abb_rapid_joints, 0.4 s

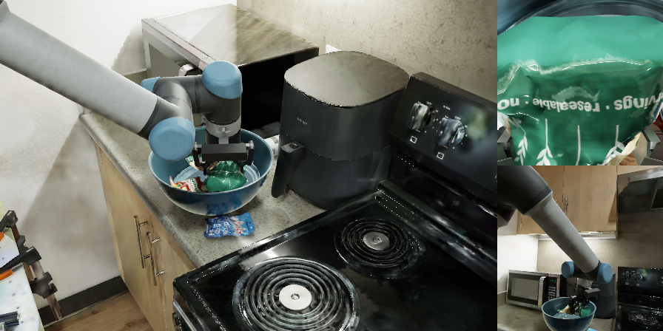R joints -204 -70 107 -127 -73 94, 595 -45 111, 13 26 -96, -88 47 1, 63. Camera 123 -902 787, 44 70 -56, 85 -53 0
MoveAbsJ [-204.5,-70.1,106.9,-127.3,-73.1,94.0], vmax, fine, tool0;
g_MoveTo 62.8;

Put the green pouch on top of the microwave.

MoveAbsJ [-204.5,-74.7,102.5,-118.8,-73.1,94.1], vmax, fine, tool0;
g_MoveTo 23.2;
